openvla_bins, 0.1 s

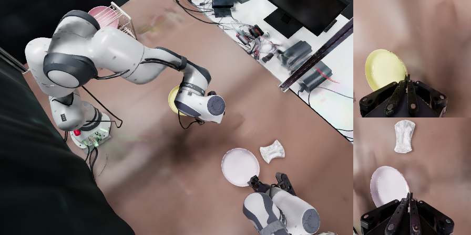R 352 316 914, -14 3 99, 44 90 4, 4. L 88 -20 999, -13 6 99, 44 90 0, 3. Camera 1053, 0 -32 -95

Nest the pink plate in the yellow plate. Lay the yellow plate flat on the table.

127 127 129 128 128 129 1 132 135 133 127 129 129 0
